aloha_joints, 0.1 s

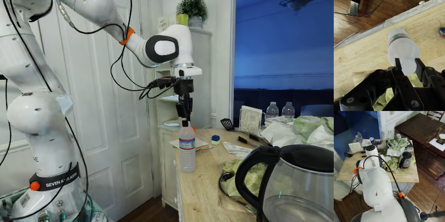R joints -32 -17 5 -143 0 129 43, 398 -207 200, 2 -5 -100, 93 36 0, 29. Camera -124 -618 384, 70 69 -20, 70 -72 -4
[-0.561, -0.296, 0.092, -2.496, -0.004, 2.258, 0.747, 0.33]

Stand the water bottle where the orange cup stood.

[-0.562, -0.296, 0.092, -2.496, -0.004, 2.258, 0.746, 0.60]
